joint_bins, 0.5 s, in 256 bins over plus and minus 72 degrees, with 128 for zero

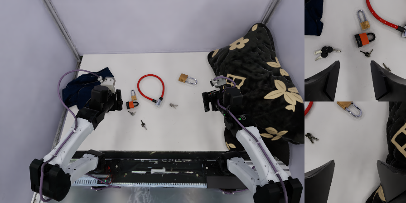R joints 11 50 39 -18 -1 -9, 295 -247 198, 85 19 -49, 29 -95 13, 78. L joints -17 57 42 -22 -6 -9, 294 230 171, 78 -13 -61, -11 -99 8, 55. Camera -163 2 965, 50 5 -87, 2 -100 -4

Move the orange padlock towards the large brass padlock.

127 194 169 112 101 100 227 131 164 150 109 153 180 161
